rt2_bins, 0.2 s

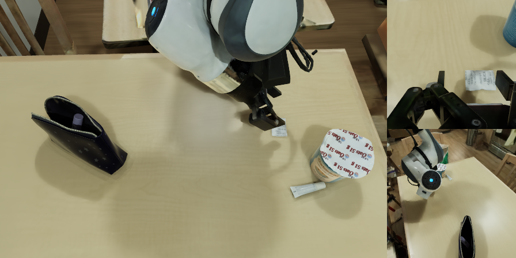R 443 63 45, 10 70 -71, 99 -16 -2, 71. Camera 731 -159 550, -46 6 -89, 11 99 0

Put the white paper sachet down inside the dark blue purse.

0 128 128 128 128 128 128 49
